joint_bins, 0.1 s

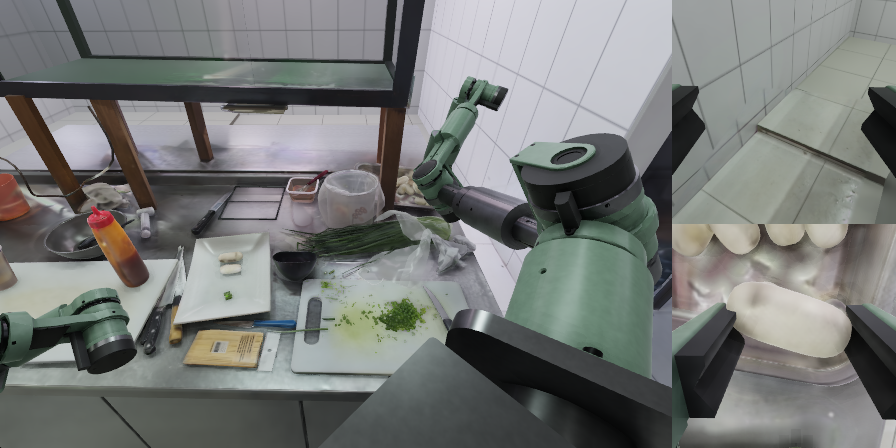R joints 149 -53 -8 -60 -42 104 -36, 583 -885 89, 20 -7 -98, -62 -78 -8, 50. L joints -7 93 34 -70 -88 122 -160, 604 341 176, 18 95 -25, 98 -19 0, 74. Torso joints 643. Base. Head -41 37. Camera 87 -37 631, 60 -53 -60, -66 -75 -1

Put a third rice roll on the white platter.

130 124 121 114 124 139 130 159 128 128 128 128 128 128 128 255 128 128 128 128 128 128
